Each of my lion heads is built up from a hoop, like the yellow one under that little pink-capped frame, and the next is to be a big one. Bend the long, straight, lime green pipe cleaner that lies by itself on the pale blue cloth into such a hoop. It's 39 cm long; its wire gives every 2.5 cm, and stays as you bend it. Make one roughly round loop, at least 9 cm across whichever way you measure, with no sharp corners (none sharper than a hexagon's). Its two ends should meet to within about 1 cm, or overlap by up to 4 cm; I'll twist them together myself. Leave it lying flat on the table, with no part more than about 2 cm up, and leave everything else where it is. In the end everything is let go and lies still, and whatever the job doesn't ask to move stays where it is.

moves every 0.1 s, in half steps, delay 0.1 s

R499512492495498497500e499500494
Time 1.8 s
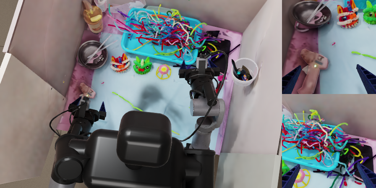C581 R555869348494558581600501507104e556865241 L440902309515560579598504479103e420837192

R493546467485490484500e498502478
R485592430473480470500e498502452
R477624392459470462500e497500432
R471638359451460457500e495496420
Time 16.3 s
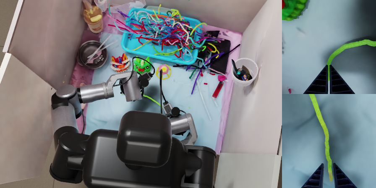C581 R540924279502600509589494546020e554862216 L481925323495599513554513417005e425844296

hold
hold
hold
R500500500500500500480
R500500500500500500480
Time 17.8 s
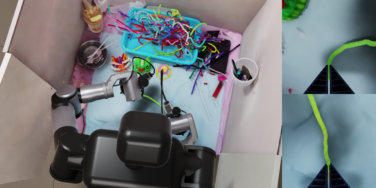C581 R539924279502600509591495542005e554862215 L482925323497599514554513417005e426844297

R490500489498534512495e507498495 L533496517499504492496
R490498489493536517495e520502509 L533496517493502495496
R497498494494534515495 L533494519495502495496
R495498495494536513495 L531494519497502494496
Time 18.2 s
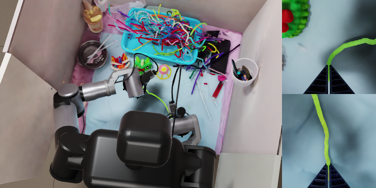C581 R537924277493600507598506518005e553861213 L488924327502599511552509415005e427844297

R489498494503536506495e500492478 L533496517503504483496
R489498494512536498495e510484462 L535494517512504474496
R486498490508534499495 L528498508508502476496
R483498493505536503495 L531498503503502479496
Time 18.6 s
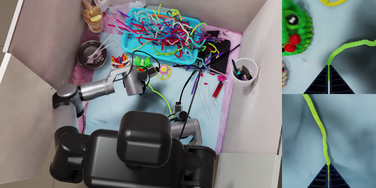C581 R535923276494599512600507494005e553860209 L494923330514598516551506414005e427844297

R483498497498534512495e505496493 L525498506496502490496
R485498494491530522495e525502506 L521500503490502500496
R494498501494532515495 L521498505493500495496
R490498500496536511495 L519498505496498488496
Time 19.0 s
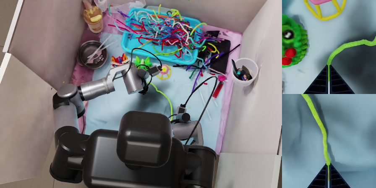C581 R532923275487598512594517469005e552859207 L499922331521597512550500413005e427844297

R481498497495538509495e498496490 L514500500496496486496
R482496499497540507495e509496491 L512502498496496486496
R482496501496534511495 L508504497494496489496
R482496501494534515495 L505502495493494493496
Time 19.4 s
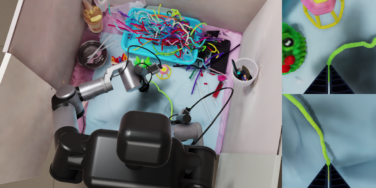C581 R527922275482598513578522441005e549858205 L503922331531595510551492414005e426845296

R486498500492538513495 L501502494491492495496
R484498501490538512495e506500501 L503504491491492495496
R482498503491538509495e519502503 L499504492491492495496
R485498506493534509495 L499502492489490498496
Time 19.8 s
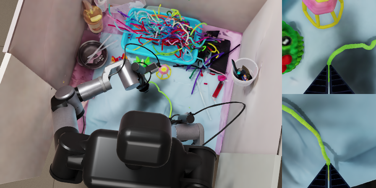C581 R524921275478597513556524421005e546858205 L503922330533594506555486417005e426845296

R485498508493536509495 L495502495490488500496
R489498510493538507495e494500499 L493500493488486502496
R492498513495538507495e506498497 L493498493486484504496
R493498517497536505495 L493498495485484506496
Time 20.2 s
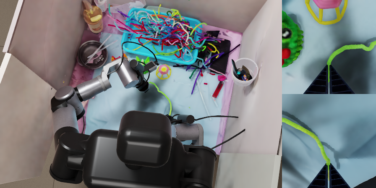C581 R522921277476596515534523409005e545858205 L502923329532595502562480424005e426845295

R496498513498522502495e506498497 L498496500493490505496e514502502
R498500514502524502495e515498495 L498496500491488508496
R502500524504532501495 L497494494483480511496
R500498524502532502495 L498494498484476513496
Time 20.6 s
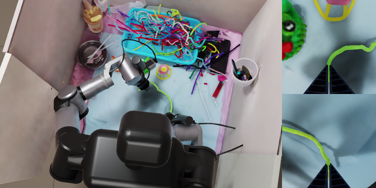C581 R522921281478596520513523404005e546857204 L501922328527596497570478432005e430845296

R502498522504526499495e508500499 L500494500487480510496
R503500518504520499495e528500500 L500496498489484508496
R502500512502510500495 L500496500491488506496
R500500514502508498495 L502498498493488505496
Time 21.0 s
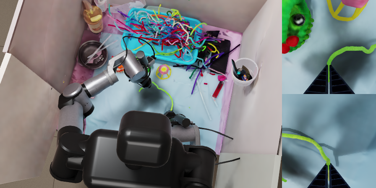C581 R522921285482595526495525403005e546857203 L500921328521597491581477445005e435843299

R502500514504510497495e527502506 L501498496493488505496
R500500514504510499495e539502506 L501498496493488505496
R502500512504508497495 L502498498495486505496
R500500510502508500495 L501498496495490505496
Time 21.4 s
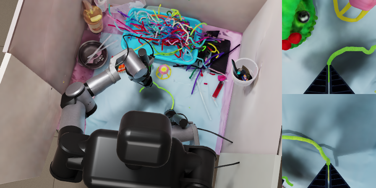C581 R523921287486595528489527404005e550857204 L500921328519598488586478453005e438843299

R497500505e521502507
Re527502506 Le497492507
Le495494505
hold
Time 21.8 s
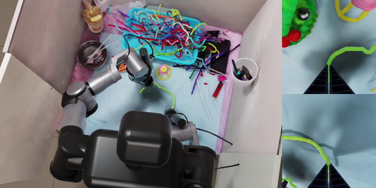C581 R523921288487595529486527405005e552858205 L500921328518598487587478456005e439842300

hold
hold
hold
hold
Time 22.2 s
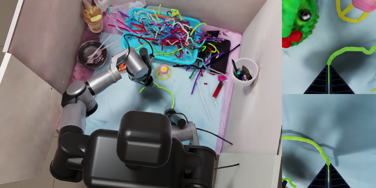C581 R523921288487595529486527405005e552858205 L500921328517598487587479456005e438842300

hold
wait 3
L500500502500500498514
L500500502500500500509
L500500500500498500505
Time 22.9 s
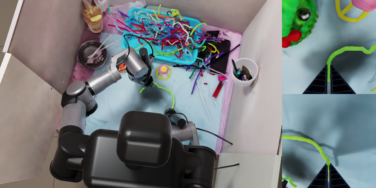C581 R523921288486595529486527405005e552858205 L500921328518598487587478456011e438842300

hold
hold
hold
L498506498495500497500
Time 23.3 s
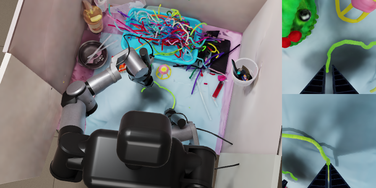C581 R523921288486595529486527405005e552858205 L501921328518598487587478456013e438842300

L499510496491502493500
L501512496491500491500
L503508495493498495500
L502504498498498498486
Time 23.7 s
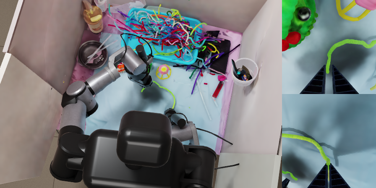C581 R523921288486595529486527405005e552858205 L500923327522596482586473457013e439842300

L504500499500500498486
hold
hold
hold
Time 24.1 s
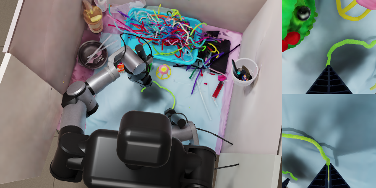C581 R523921288486595529486527405005e552858205 L501923327522596481586472457000e439842300

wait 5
L505500505510510498521
L510498511520522497521
L514498510524528496514
L514498510526528496500
L514498510526526496500
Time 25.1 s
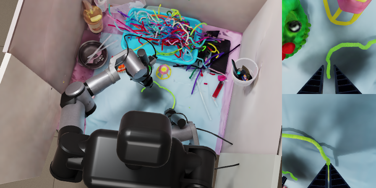C581 R523921288486595529486527405005e552858205 L503922329523597491578477442020e437842299

L515498508524526496500
L515498508524528496500
L514498510526528496500
L509506505514516498500
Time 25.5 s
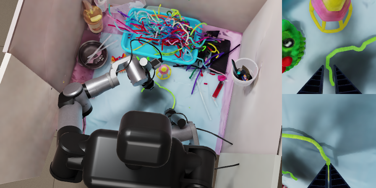C581 R523921288486595529486527405005e552858205 L506922332526596507563488423020e434843298

L506510497
L504512497
L506512499498502500500
L504514499
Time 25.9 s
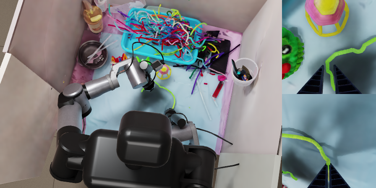C581 R523921288486595529486527405005e552858205 L506924332526596507561489422020e434844298

L504510501
L504504501500500500480
L500504500498500500480
L499502496498500500492
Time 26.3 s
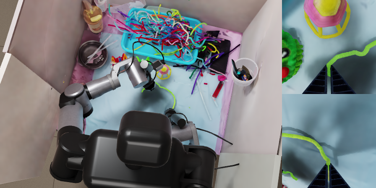C581 R523921288486595529486527405005e552858205 L507925333526596506561488422006e435844298

L500500498500500500496
hold
hold
hold
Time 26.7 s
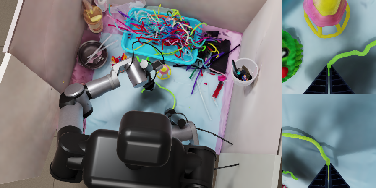C581 R523921288486595529486527405005e552858205 L507925332526596506561488422005e434844298

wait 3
R495496509497502507495 L489498496500494498496
R489492518492506515495 L477494494499486496496
R483488533490510516495e523522555 L458490489498474500496
R478486542490512516495e529522566 L445486485497466505496
R480486542499506504495 L447488484494466511496
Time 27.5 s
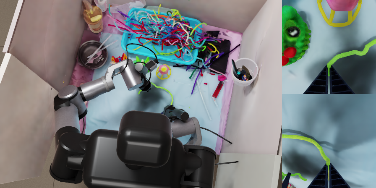C581 R519919293478594525478520404005e554861212 L500924331525596508572487432005e428845296

R483490535503502493495 L451490488488468516496
R478492526508498489495e514508534 L460490490486470516496
R479494524512496486495e527504532 L465490494486470516496
R488498512507494491495 L481494497491484509496
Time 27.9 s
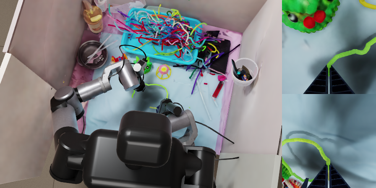C581 R516917300483594528477524406005e556863220 L489923327512599504588492452005e426846295

R486498512507494493495 L484494499491484509496
R490498514511496490495e522500521 L481494495488476512496
R485498510509496492495e528500524 L486494498489480510496
R491500509507494493495 L488496498491484508496
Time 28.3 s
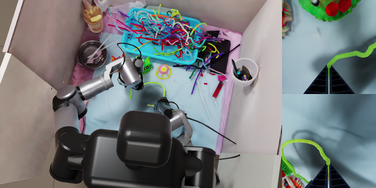C581 R513916303489593534483532407005e559863224 L485922326503600497594496467005e428845297

R491500509505496495495 L487496496491482508496
R493500509505496495495 L489496496493482507496
R493500507505496495495e518500521 L493496497495486507496
R491500508503496495495e522498525 L493496497493484507496e506484515
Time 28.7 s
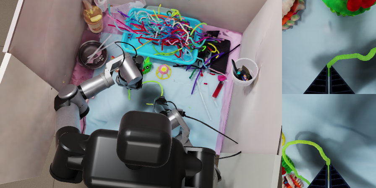C581 R512917304491592537486536408005e561863227 L482922325499600492598500478005e430844297

R493502509503494495495 L493494497493480509496e507480519
R493502509503494495495 L488496502496480511496
R497502505 L494496499497488507496
hold
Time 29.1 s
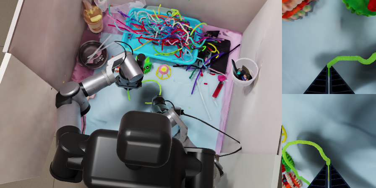C581 R511917306492592539490538408005e563863230 L480922323494599487599505491005e432842299

Re509498507 L502496502
Re509498507 L502498502
L503498504
L502498502
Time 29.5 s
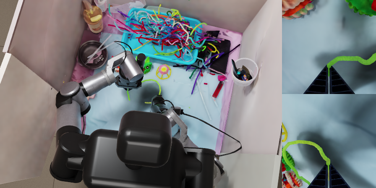C581 R511917306492592539491538408005e564863231 L480922323493599487600506492005e432842299

hold
hold
hold
hold
hold
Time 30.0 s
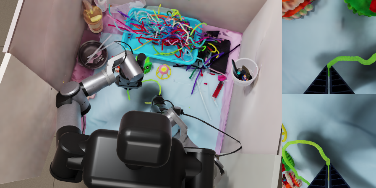C581 R511917306492592539491538408005e563863232 L480922323494599487600505492005e432842300

hold
R498502502497500494495 L499498496503494508496
R499504504494498487495 L499498494505488515496
R493506507491498483495 L501498492508484523496
R491508508491496481495 L497500492509480531496e543482515
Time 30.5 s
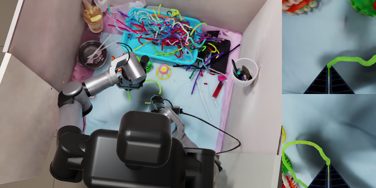C581 R511918306498593536493535407005e561864236 L480921323487598489599513499005e435842300

R485508506491494483495e480500562 L500502490509480531496e553476516
R483508505494494485495e487496561 L499504496513482530496
R481510505499492494495 L499510492510482527496
R476512500501492504495 L499512492507482519496
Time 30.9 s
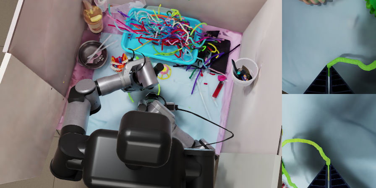C581 R508920307507595531500531405005e556864246 L481922321468594492593533516005e446839301

R479512497501494506495 L495510497506484515496e535482506
R487510496e514496514 L496506499504490512496e526476512
R491508497501498506495e525494514 L497504507505494507496
R492506503503496508495 L496504503503492506496
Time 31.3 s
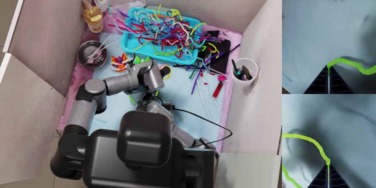C581 R504922306503595531502531405005e558864247 L480923319459591492587541526005e453837302

R490506500503496508495 L498506500503492504496
R489508496503498508495 L498506500503492506496
R489508496504498510495 L498506500503492506496e515482508
R493506497501498508495e521494503 L498504500503494504496e510478513
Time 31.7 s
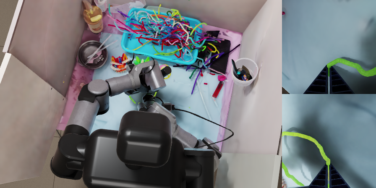C581 R502923307496594534502534406005e561863247 L481925318457590490584544532005e456836301

R498504498e514496510 L494500511
L495500505
hold
hold
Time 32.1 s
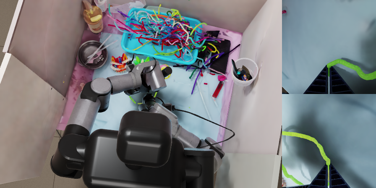C581 R502924306495594533502534406005e563863247 L480924319456589491583544533005e457834302

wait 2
R498500498
R495498497 L500500500
R495498497500500500516 L500500500500500500516
R498500498500500500516 L500500500500500500516
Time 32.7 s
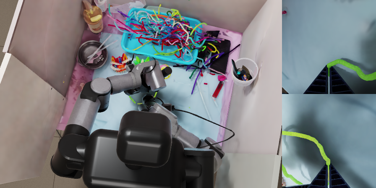C581 R502924306495594534503534406006e563863247 L480924319456589491583544533006e457834302

R500500500500502500512 L500500500500500500512
hold
hold
hold
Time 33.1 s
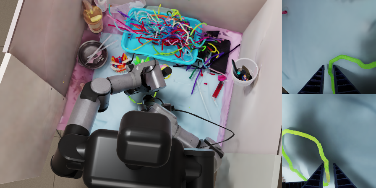C581 R501924306495594534502534406019e563863247 L479924319456589491583545533018e456834303

hold
R502476500498512502500 L502476502498498498500
R504454497497522507500 L502454502495496497500
R514442498498528511500 L501442506495496495500e477458532
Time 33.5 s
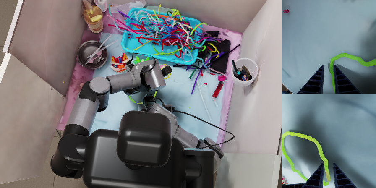C581 R502919305496594533494532406019e562863246 L479920319457589488583544534020e455831304

R529444493496532511500e511498492 L503444504495496495500e479452532
R531458493496532511500e515498492 L498456512500498498500
R530470495497528509500 L499470506497496496500
R517486495499516504500 L498484502
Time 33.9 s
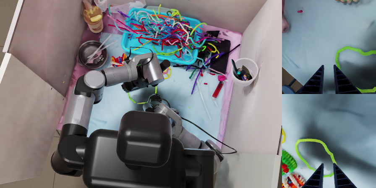C581 R507911304496595531473529408019e563863245 L480912320460590485583543536020e451825308

R504494499 L500492502e503488504
Le507490503
L499498504
hold
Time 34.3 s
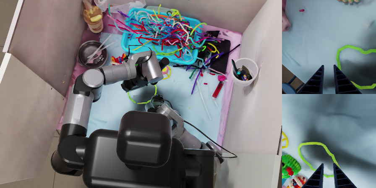C581 R509910304496595531468528409019e563863243 L480911320461591484583542536020e450824309

hold
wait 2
R492500501500490498489 L509504505501498496489
R482500503499480494489 L516508512502494489489
R474504504498470490494 L523514517503490483494
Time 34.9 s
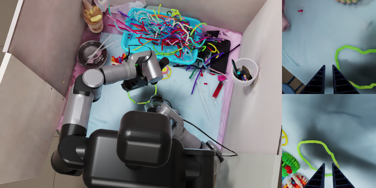C581 R507910304496595530475528407009e562863246 L481911321465592484584539538009e449824310

R468504505498464488500 L523518519503486481500
R468506505498464486500e496486565 L525518518503486481500e483494505
R468508505498464486500e495482570 L525516518503486481500e483496505
R475510508497462484500 L522514523505488483500
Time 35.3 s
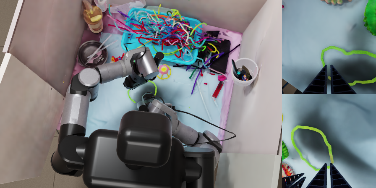C581 R501911304496596528499528404008e561862255 L486914324478596483585528545008e446824310

R475510506498462486500 L523514517505488483500
R475510506498464486500 L520514513504488485500
R476512504498464486500e491474558 L520514513502490486500
R480514503498464486500e494470562 L518514513502490486500
